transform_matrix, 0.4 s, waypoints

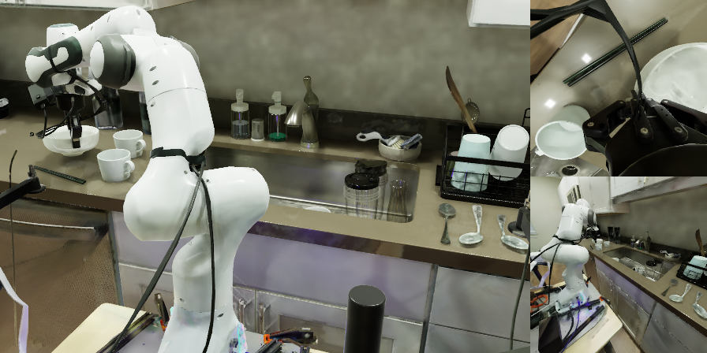R 456 613 76, 7 10 -99, 69 72 12, 7. Camera -741 -364 604, 87 28 -40, 31 -95 0
matrix: -0.723 0.687 0.071 0.456 0.691 0.717 0.097 0.613 0.016 0.119 -0.993 0.076; gripper: 0.007

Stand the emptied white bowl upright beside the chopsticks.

matrix: -0.709 0.696 0.113 0.476 0.705 0.698 0.123 0.624 0.007 0.167 -0.986 0.066; gripper: 0.000
